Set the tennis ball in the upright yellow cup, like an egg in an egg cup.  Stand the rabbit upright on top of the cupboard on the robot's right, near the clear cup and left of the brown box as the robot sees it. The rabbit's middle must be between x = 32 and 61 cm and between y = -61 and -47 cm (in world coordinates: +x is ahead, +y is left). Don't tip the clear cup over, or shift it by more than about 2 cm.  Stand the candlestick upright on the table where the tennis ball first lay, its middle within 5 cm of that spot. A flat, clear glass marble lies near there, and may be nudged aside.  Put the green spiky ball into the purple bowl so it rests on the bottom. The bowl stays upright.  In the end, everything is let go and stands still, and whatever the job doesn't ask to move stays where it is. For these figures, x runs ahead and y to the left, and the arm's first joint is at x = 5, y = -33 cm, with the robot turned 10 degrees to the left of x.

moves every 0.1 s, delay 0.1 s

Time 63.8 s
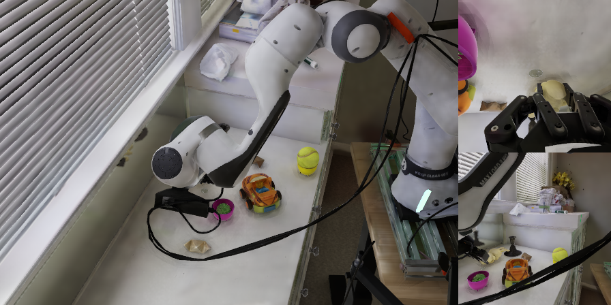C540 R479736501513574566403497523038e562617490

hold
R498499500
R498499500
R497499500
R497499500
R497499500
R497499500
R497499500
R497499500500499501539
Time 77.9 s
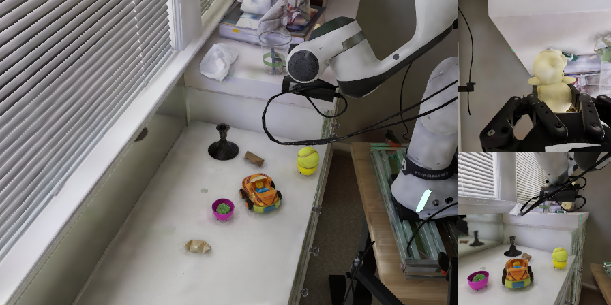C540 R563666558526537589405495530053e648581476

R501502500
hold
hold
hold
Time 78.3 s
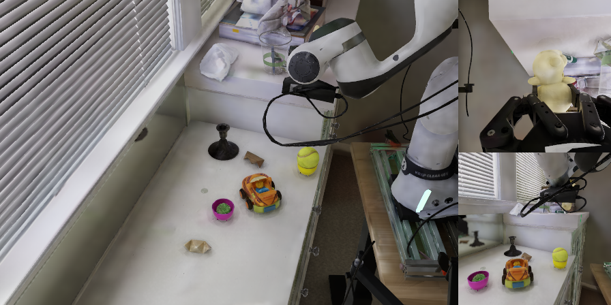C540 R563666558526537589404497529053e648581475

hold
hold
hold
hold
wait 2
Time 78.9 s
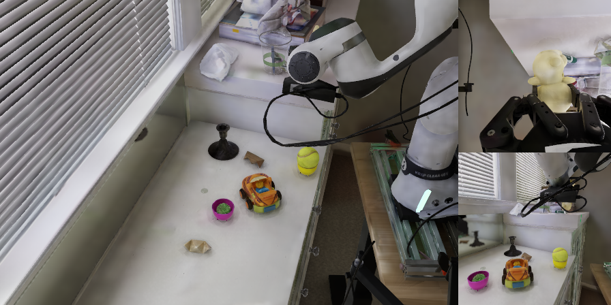C540 R563666558526537589404497529053e648581475

hold
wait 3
R500505499
R500508499
R500509499
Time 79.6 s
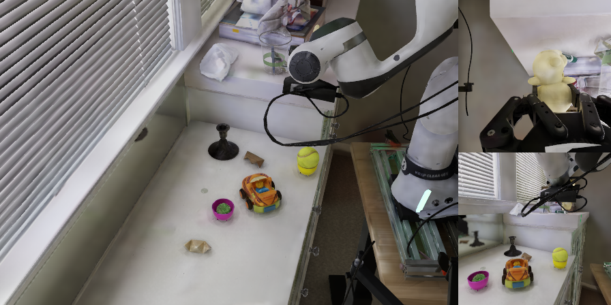C540 R563666558526537589404497529053e648582475

R500511499
R499512499
R498512500
R497512500
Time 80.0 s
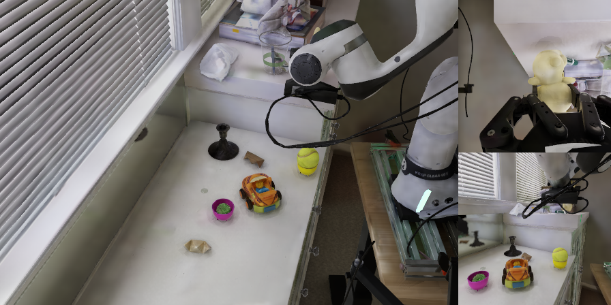C540 R564668558525538589404498528053e648582475

R497510500
R497508500
R496506500
R496505500
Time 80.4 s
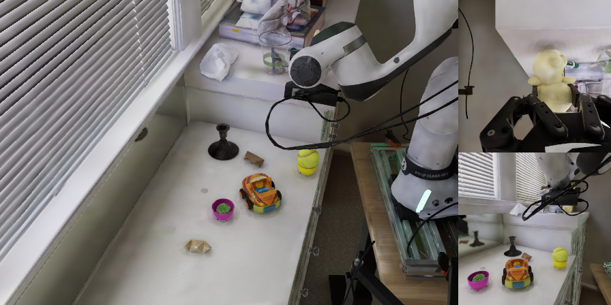C540 R564670558526538589404499528053e647581475

R496504500
R497504501
R497502501
R497500502
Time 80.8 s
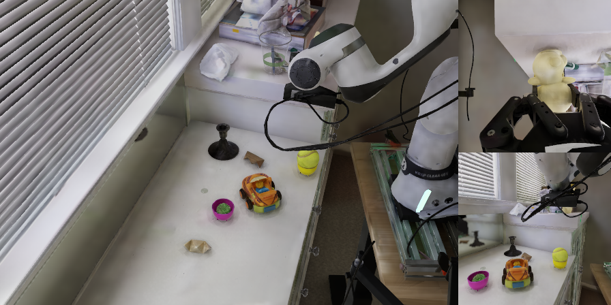C540 R564671557526538589404497529053e646581476

R496498502
R497497501
R497497501
R499497501
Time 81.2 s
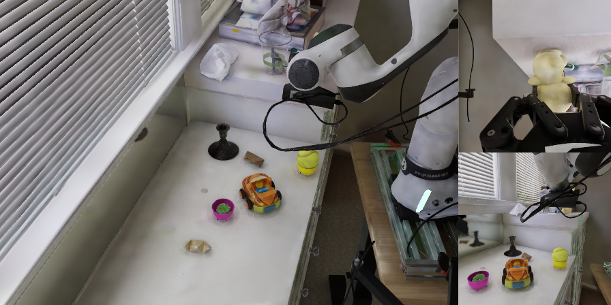C540 R563671557526538589404497529053e645581476

R500498501
hold
hold
hold
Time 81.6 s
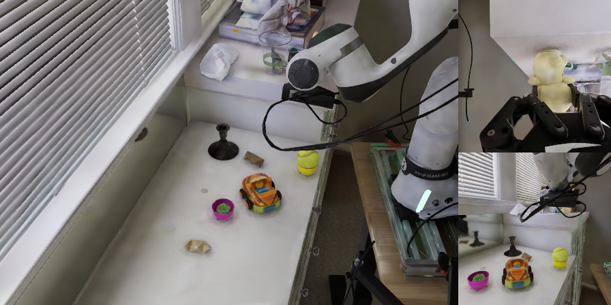C540 R563671558526538589404497529053e645581476

R501500500
R501501500
R501501500501500500527
R501501500501500500527
R501501500501500500527
R501501499500500499520
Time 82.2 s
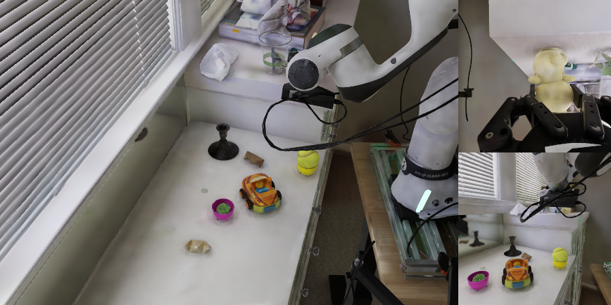C540 R563671558525537589404497529069e645581476

R496498485500500499510
R491495471
R491495472
R485499465497498500500
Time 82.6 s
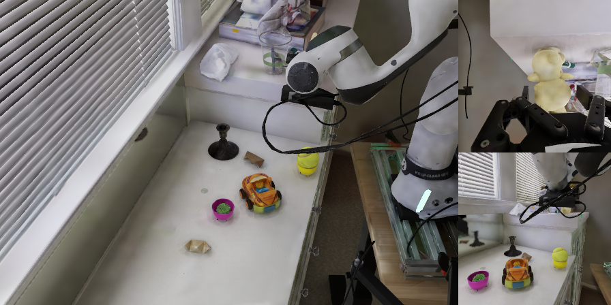C540 R561669554524535590404497527079e644581476

R481502463494496499500
R479504461493494499500
R473510463490490497490
R469516467488487496490
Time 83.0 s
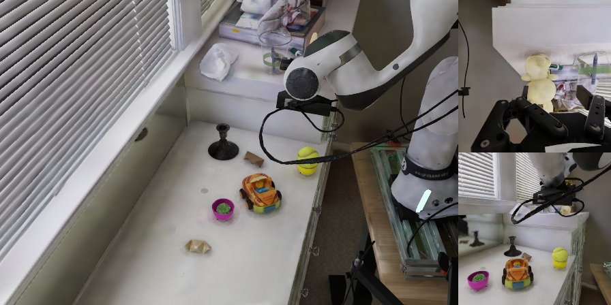C540 R554670545518538591402497520076e644580476

R471518474488487496493
R469524480487486496500
R466528485486485495500
R469526489487486495500
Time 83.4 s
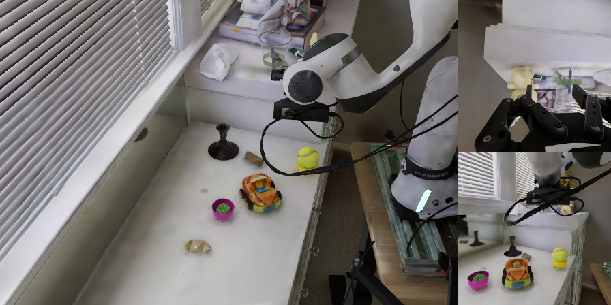C540 R546674539507546589400500508069e643580478

R466527493488484495500
R463529494488483496500
R467526495489484496500
R465527495489484496500
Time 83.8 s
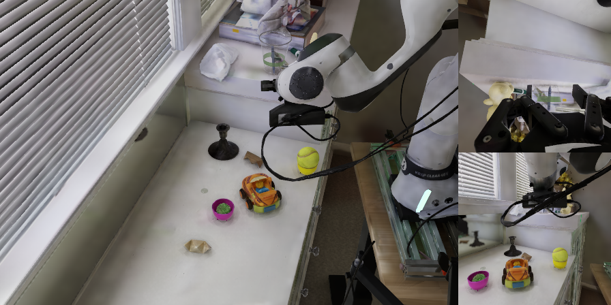C540 R536682537496555583400503493069e639579480

R462528495488483496500
R465525495489484496500
R464526495489483496500
R461527494489482496500
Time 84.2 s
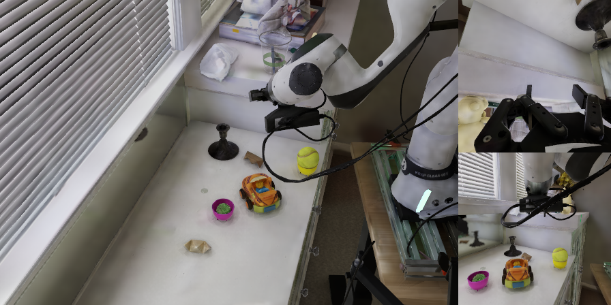C540 R526691535484564575403504475069e632578485

R465524494490484496500
R463526493489484496500
R460528492488482496500
R463525493490484497500
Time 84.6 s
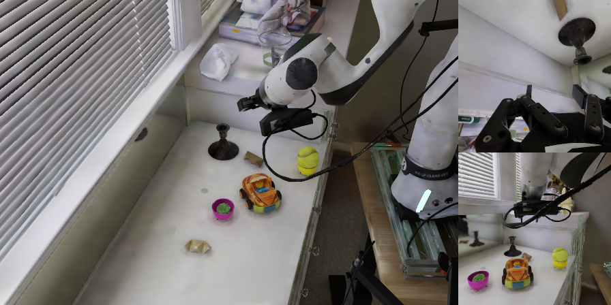C540 R516698533474571565408504460069e624578489

R465525496490485497500
R468524497491486497500
R470522497492486497500
R473519498493488498500
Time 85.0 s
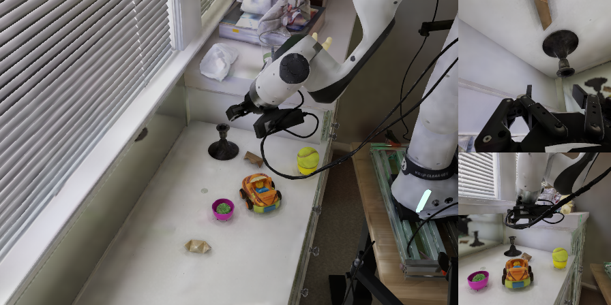C540 R507705533469577555414502448069e616579495

R480513497495491498500
R483510498496493499500
R485508498497494500500
R486506499498495500500
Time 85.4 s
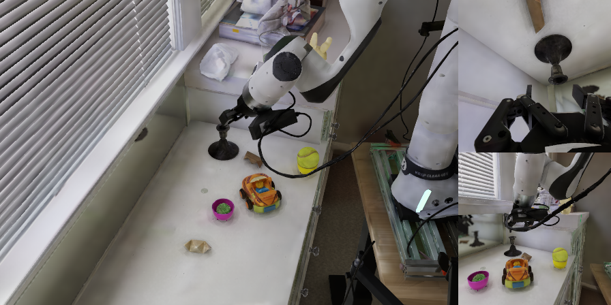C540 R503709533467580550418501443069e610581499

R487506499498496500500
R488506499498497500500
R488506499498496500500
R488506499498496500500
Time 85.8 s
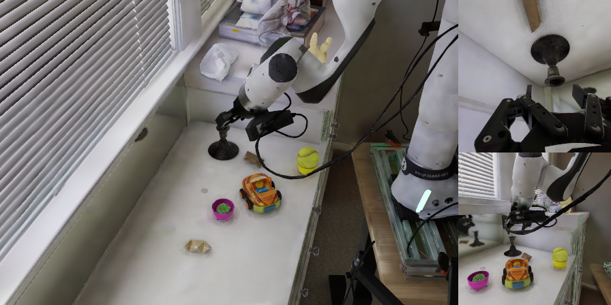C540 R500711533466580549419502442069e607582501

R491505499498497501500
R493502499498497501500
R495500498
R496499498
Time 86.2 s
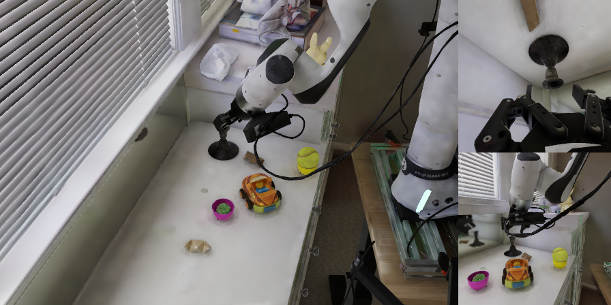C540 R499713533466581549420502441069e605583502

R496498497
R497498497
R497498498
R498499499
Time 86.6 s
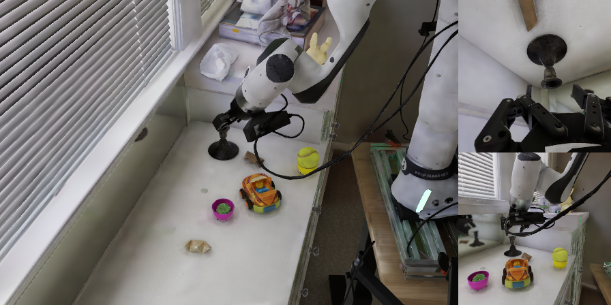C540 R498713533465581547420501440069e605583502

R499499499
hold
hold
hold
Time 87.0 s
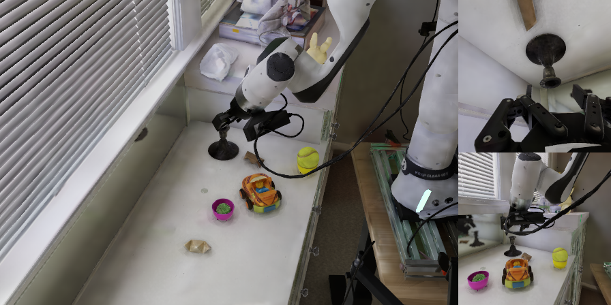C540 R498712533464581547420500439069e605583502

hold
hold
hold
hold
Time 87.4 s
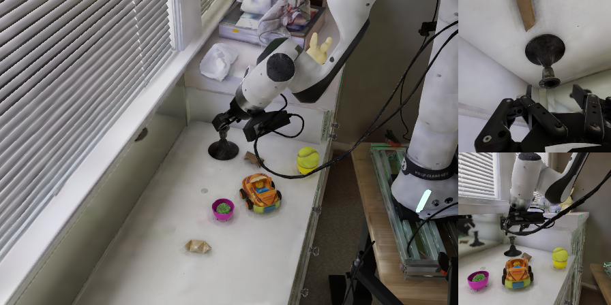C540 R498712533464581547421500439069e605583502

R498505503
R496511506
R496511506
R494514506
R493514505
R493513504
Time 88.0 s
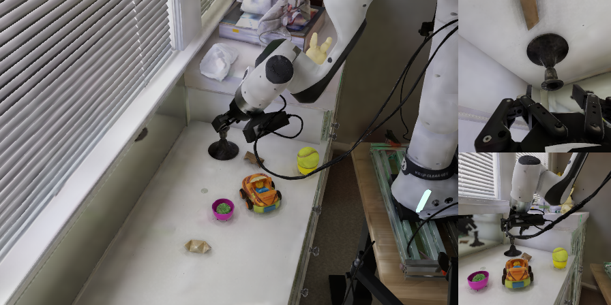C540 R497715535464581547421501439069e602584504

R494512504
R494511504
R494510504
R495508503
